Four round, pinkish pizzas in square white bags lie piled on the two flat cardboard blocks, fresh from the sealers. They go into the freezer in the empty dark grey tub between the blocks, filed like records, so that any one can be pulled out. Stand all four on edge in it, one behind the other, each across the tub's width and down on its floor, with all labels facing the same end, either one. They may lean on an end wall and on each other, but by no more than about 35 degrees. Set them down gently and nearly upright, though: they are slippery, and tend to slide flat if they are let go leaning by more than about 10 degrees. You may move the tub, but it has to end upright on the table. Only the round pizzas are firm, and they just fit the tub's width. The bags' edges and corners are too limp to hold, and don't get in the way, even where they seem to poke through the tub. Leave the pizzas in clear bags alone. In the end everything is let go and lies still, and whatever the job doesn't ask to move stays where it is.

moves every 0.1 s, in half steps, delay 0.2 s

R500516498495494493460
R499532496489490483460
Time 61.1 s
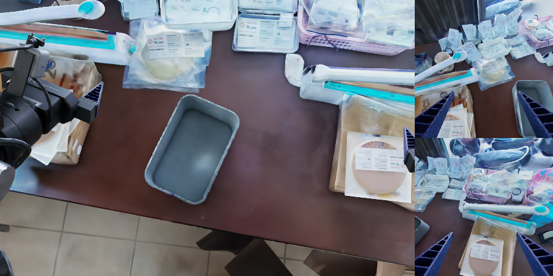C576 R598687301491558581599501510103e610688202 L439687325532558575592500462104e400690232

R499554492484484474460
R498568488481478467480e524472484
R500576486476476465492e526466486
R500580486476474461500
R500580488476472461500
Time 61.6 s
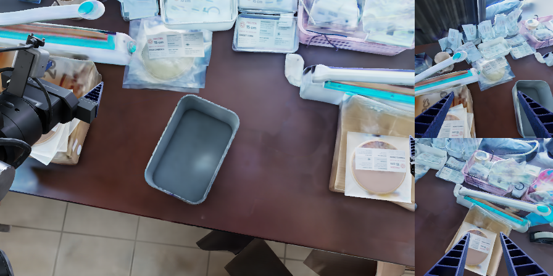C576 R598700299495571571594479528050e613684202 L439687325532558575592500462104e400690232

R496578486476472463500
R500576486478472463500
R500578486476472463500
R500574486476472463500
R500570486478472465500e502486528
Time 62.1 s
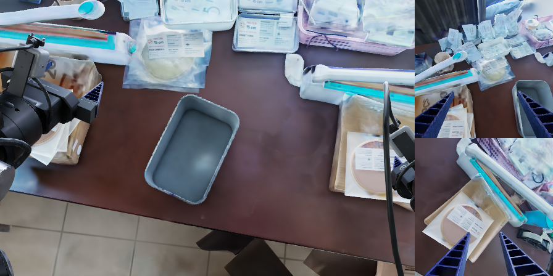C576 R598721296507584554571457557049e616680204 L439687325532558575592500462104e400690232

R500560488481476470500e502488526
R500550490482478474500
R501536492487484480500
R499528494490488485500
R497514496495494493500
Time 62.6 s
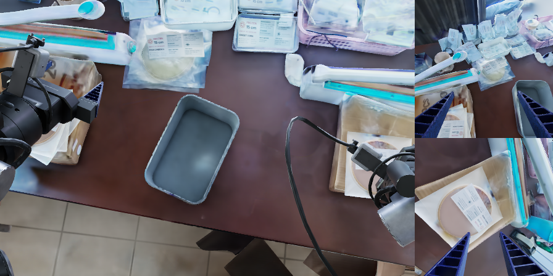C576 R599735293520588542543453577049e615678210 L439687325532558575592500462104e400690232

hold
hold
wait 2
R502506526
R506512552504500497500
R511522585508500497500
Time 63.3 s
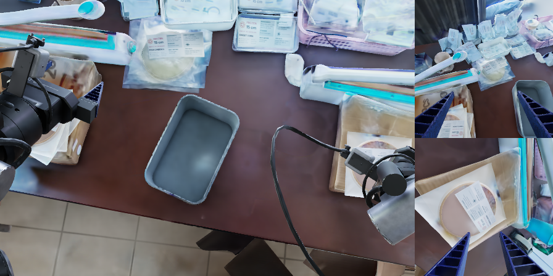C576 R599737296522588542541453578049e612680215 L439687325532558575592500462104e400690232

R512532603508500497500
R513538597508502497500
R511544585507502495500
R509540547
R506532515
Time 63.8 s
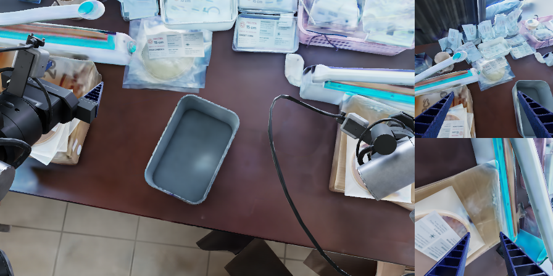C576 R601745318525584548539446574049e606683224 L439687325532558575592500462104e400690232

R504518489
R496508472
R495502452
R495502440
R496504448
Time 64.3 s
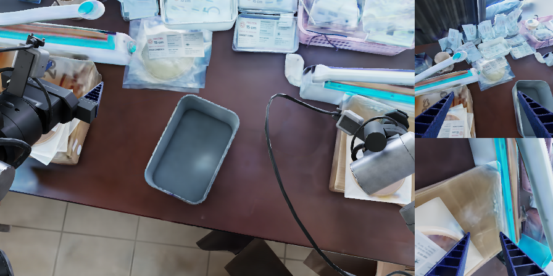C576 R601749315525584549539445574049e605685223 L439687325532558575592500462104e400690232

R496506460
R495480466508500497500
R493454469515500492500
R480454438530498483500
R471468405541498479500
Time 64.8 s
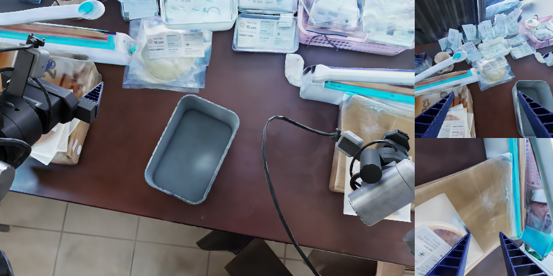C576 R600744305528580553537440571048e608687211 L439687325532558575592500462104e400690232

R458500373539496480500
R462508368539498480500
R454522370536498482500e460528371
R450530374532498483500e448524385
R456554397526498486500e443528418
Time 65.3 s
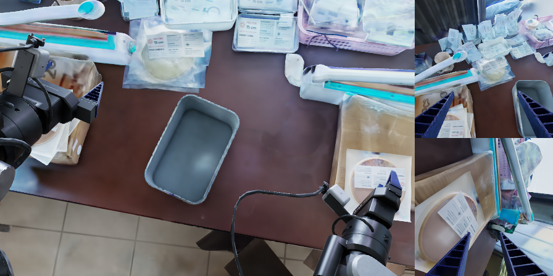C576 R592738278542542580520409537048e605693185 L439687325532558575592500462104e400690232

R466572424520498487500
R487572466514500488500
R501568492509500491500
R505536503505500493500
R502514500
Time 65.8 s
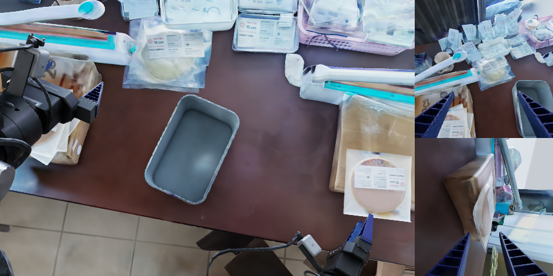C576 R587752266545524586512403520048e595699173 L439687325532558575592500462104e400690232

hold
hold
hold
R509500517
R516500536
R523498547
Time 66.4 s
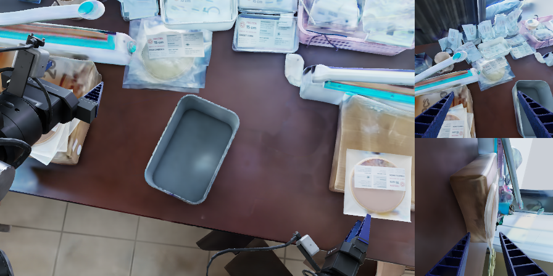C576 R587754267545523586511403520048e593701176 L439687325532558575592500462104e400690232

R525498547
R517494530500498498460
R508492513500498500460
R503488504500500500465
R500482502500500500481
